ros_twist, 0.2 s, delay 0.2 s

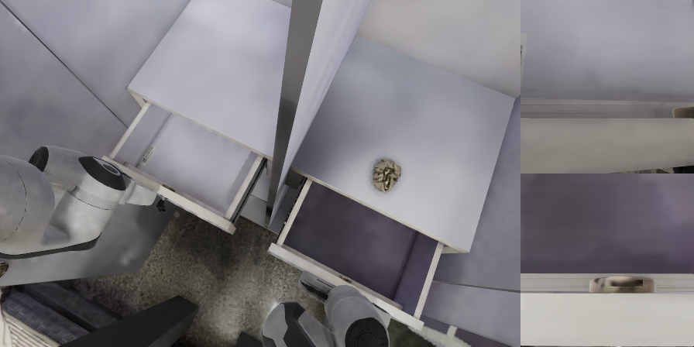R 480 -260 -34, 19 0 -98, 0 -100 0, 77. L 479 337 -42, 19 -23 -95, 0 -97 23, 77. Camera 460 -56 758, 25 13 -96, 46 -89 0

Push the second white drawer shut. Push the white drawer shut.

right_twist: {linear: {x: 0.136, y: 0.001, z: -0.002}, angular: {x: -0.02, y: -0.19, z: 0.00}}
right_gripper: {position: 0.078}
left_twist: {linear: {x: 0.135, y: -0.001, z: -0.001}, angular: {x: 0.08, y: -0.20, z: 0.05}}
left_gripper: {position: 0.077}
